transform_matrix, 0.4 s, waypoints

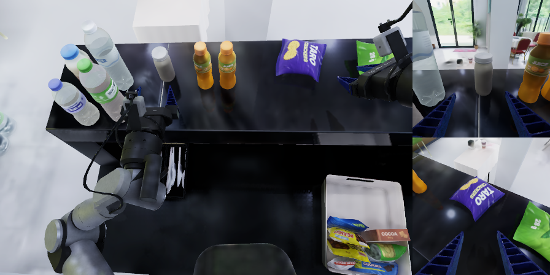R 525 -325 526, 71 34 -62, 43 -90 0, 56. L 550 166 492, 99 -9 -7, -9 -100 1, 82. Camera 141 -10 1099, 39 7 -92, -4 -100 -9
right matrix: 0.560 0.432 0.707 0.525 0.269 -0.902 0.338 -0.325 0.784 0.001 -0.621 0.526; gripper: 0.056
left matrix: 0.074 -0.091 0.993 0.550 0.008 -0.996 -0.092 0.166 0.997 0.014 -0.073 0.492; gripper: 0.082

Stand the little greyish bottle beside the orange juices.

right matrix: 0.561 0.431 0.707 0.525 0.269 -0.902 0.337 -0.325 0.783 0.001 -0.622 0.527
left matrix: 0.047 -0.090 0.995 0.633 -0.001 -0.996 -0.090 0.150 0.999 0.003 -0.047 0.485; gripper: 0.083
